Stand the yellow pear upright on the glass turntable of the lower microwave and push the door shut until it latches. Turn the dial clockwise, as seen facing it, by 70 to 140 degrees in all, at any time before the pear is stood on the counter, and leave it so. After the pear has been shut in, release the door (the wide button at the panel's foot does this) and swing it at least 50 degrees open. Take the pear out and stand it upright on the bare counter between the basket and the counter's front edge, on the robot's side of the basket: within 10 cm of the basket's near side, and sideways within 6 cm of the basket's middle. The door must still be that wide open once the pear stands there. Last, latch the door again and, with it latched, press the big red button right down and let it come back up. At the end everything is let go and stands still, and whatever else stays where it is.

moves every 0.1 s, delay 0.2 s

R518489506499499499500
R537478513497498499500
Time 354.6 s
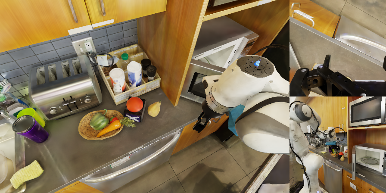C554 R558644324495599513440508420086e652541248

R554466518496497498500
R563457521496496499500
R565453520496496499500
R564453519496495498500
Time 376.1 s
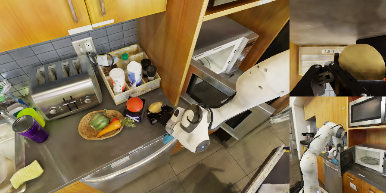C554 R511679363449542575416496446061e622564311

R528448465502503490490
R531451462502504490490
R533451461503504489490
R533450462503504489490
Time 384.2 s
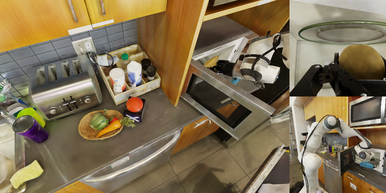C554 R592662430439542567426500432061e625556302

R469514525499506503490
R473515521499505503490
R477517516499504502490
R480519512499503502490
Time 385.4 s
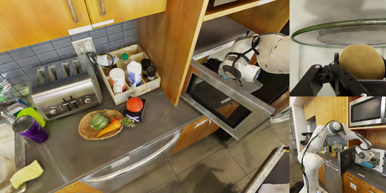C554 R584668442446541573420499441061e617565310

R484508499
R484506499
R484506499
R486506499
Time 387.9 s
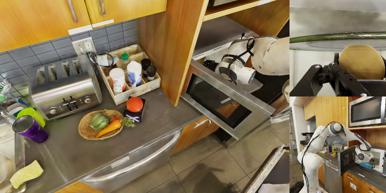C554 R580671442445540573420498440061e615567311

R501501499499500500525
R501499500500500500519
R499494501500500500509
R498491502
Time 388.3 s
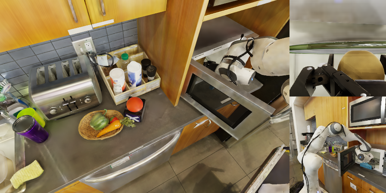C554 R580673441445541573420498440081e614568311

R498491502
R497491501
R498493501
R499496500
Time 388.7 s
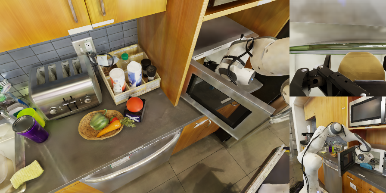C554 R580673441445541573420498440086e614568311

hold
hold
R509499487
R517496475
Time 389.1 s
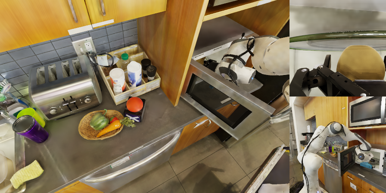C554 R580671442445540573420498440086e615567311

R524493463
R520492467
R519486463500498501500
R518481459498497502500
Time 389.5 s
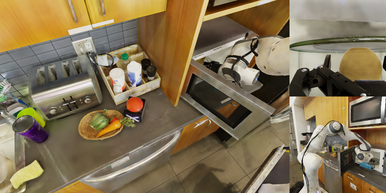C554 R585671438446543573419497442086e617564309

R519478455497496503500
R514481464498497504500
R512470461492496506500
R511460457486495508500
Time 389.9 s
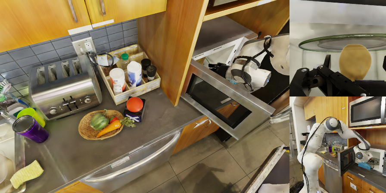C554 R591667429445545571420496440086e622557303

R512449454481494509500
R514441451479495509500
R513440449478498509460
R510443446477501508460
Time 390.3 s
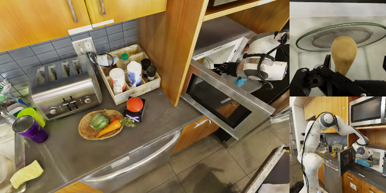C554 R594658419439553559424483437086e631550293

R506448445477504506460
R502453446477506504460
R499457447478509502460
R498460449478511501460
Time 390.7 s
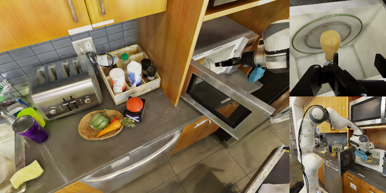C554 R598640407437563546425466444059e643543277

R497462449478513499460
R497464448478514498465
R494468443477514497475
R494471440477515497485
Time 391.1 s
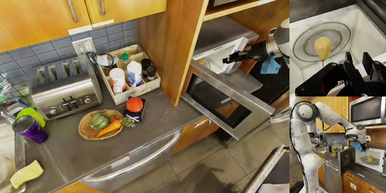C554 R598625396444573539418457461020e652541262

R493479440479514496494
R492485441481513495500
R492491444482512495500
R491497445484511494500
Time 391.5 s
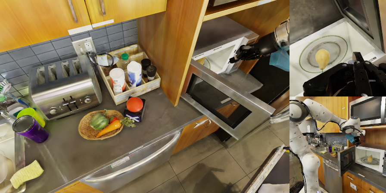C554 R595614381452582532412455482000e655542248

R490501446486510494500
R489504445487510493500
R494507458490507494500
R494508458490507494500
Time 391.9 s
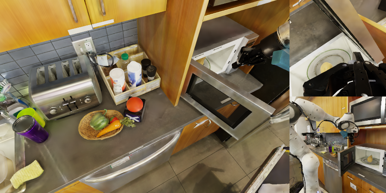C554 R591609368460588526409459497000e655544238

R493509456490507494500
R491509453490507493500
R494509460491506494500
R496508463492506495500
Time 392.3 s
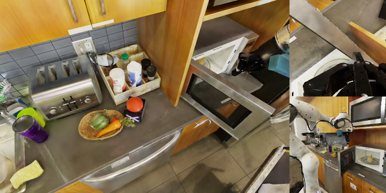C554 R587609356466591523407464506000e655546231

R498509468492505495500
R499509470493505495500
R499509473493504495500
R500509476494503496500
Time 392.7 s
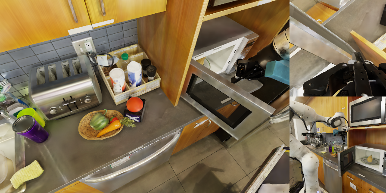C554 R583608347470593521406467513000e655548226

R501509479494503496500
R502509481494502497500
R502509482494502497500
R501509482494502497500
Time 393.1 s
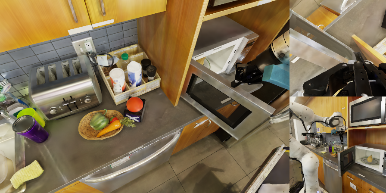C554 R582608343473594520406470516000e655549224

R501509482494502496500
R501509484495501497500
R502508487495501497500
R504508489495500498500
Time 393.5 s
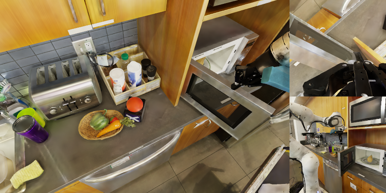C554 R581608340475595519406471519000e655550223

R504508490495500498500
R504508491495500498500e493501497
R504508491495500498500
R503506493497500498500
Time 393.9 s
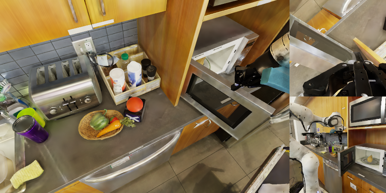C554 R581609339476595518406472519000e655550222

R501504496
R499502497
R499500498
hold
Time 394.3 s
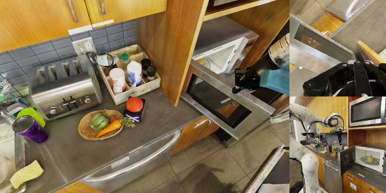C554 R582610337479596516405476520000e654550222

hold
hold
hold
hold
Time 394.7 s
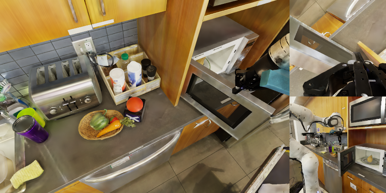C554 R582610337478596516405475521000e653550221

hold
R501516502
R502530503
R503543505
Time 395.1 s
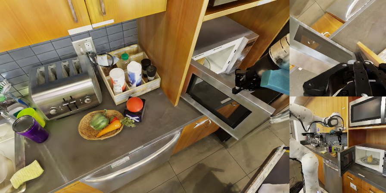C554 R582611337478596515405475520000e653550221

R502536506
R506536510501501501500
R509536515501502501500
R512538518
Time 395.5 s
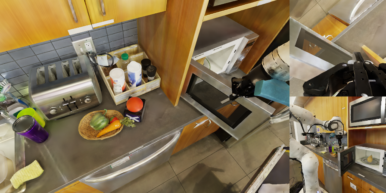C554 R584621337478597514405476520000e653550221

R521529523500503501500
R528518528500504501500
R534508532500505501500
R500500500500500500500
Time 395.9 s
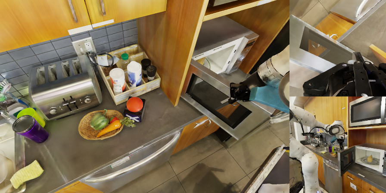C554 R589630340479597514406476523000e652549223

R500500500
R492500495
R493500496
R495499497
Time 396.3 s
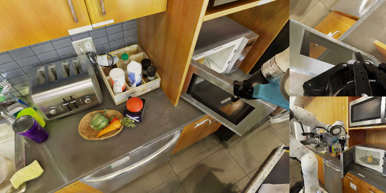C554 R592631343479597515406476524000e650549223

R495499497
R495499497
R502500503
R509501510
R517502517500501501500
R522503522
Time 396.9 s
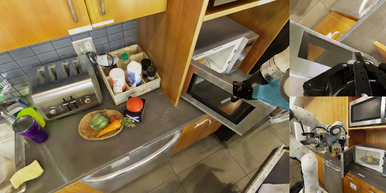C554 R592631342479597515406476523000e651549223

R530504530500504500500
R536504536500507499500
R530504531500506498500
R532504534500506498500
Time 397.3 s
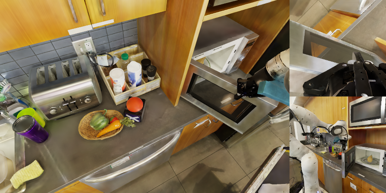C554 R597631346476596515407473526000e651548225

R534504536501507499500
R540504540501508500500
R533505534501506499500
R533505536501506499500
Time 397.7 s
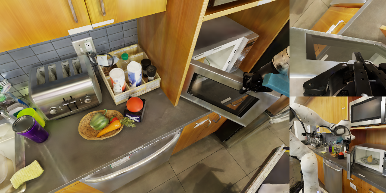C554 R605631354476596517410471532000e649546229

R533505539502507499500
R537505544502508500500
R532505538502507500500
R531503542502507500500
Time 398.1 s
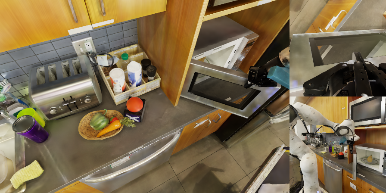C554 R613631362474595520413469538000e648545233

R529502546502507501500
R529502551503508502500
R524502544503506501500
R522503547503506502500
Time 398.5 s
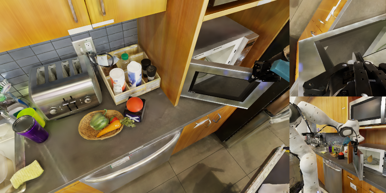C554 R621631371474594523417466544000e648543240

R520503551504507504500
R521502556505507505500
R518503548504506503500
R517503550504506503500
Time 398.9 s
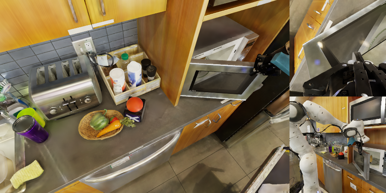C554 R626631381472592528421462548000e648541248

R514503553505506504500
R514503558507507505500
R513504549506506504500
R510505551505505504500
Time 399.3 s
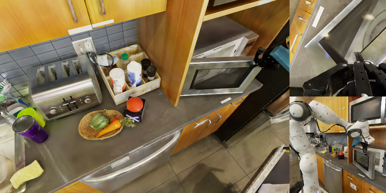C554 R629631393469589533427455551000e647541257

R508504554505505504500
R506503552505505503500
R504504553505505503500
R503505553504505503500
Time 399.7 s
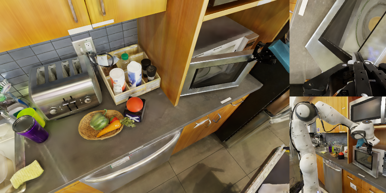C554 R631630404466585539432449553000e647541266

R501505548504504502500
R500506544503503500500
R499506539502502499500
R497505536
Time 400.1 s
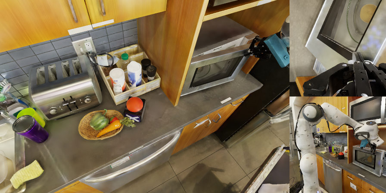C554 R631630415464582543437444554000e646542275

R499505529
R498504528
R497504530
R496504531
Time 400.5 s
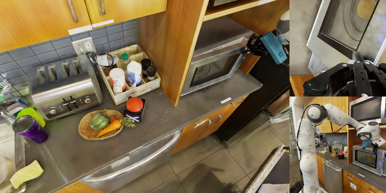C554 R630631420464582544437444553000e645543279

R497504530
R497504530
R497504530
R496504530
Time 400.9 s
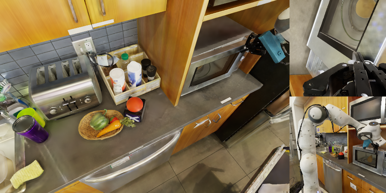C554 R629631422464582544436444553000e645544281

R496503530501503500500
R497503528501503500500
R498503524500503500500
R499503520500503500500
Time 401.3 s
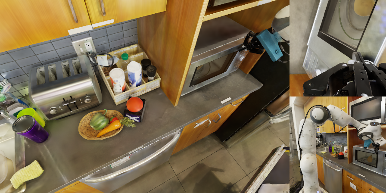C554 R628631425464582544436444552000e644544284

R499503519500503500500
R499503519500503500500
R499503519500503500500
R499503519
R499503519
R499503519
R507506507502503500540
R516508495503503501540
